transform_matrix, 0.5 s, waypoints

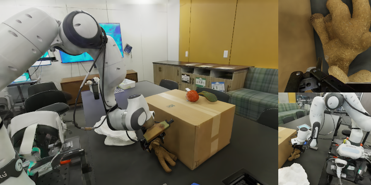R 586 137 67, 30 -5 -95, -95 -6 -29, 84. Camera 279 -438 607, 35 89 -30, 92 -38 -7
matrix: 0.046 -0.954 0.297 0.586 -0.997 -0.062 -0.046 0.137 0.062 -0.294 -0.954 0.067; gripper: 0.084

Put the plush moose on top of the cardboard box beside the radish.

matrix: 0.035 -0.945 0.325 0.607 -0.999 -0.043 -0.019 0.139 0.032 -0.324 -0.945 0.026; gripper: 0.085
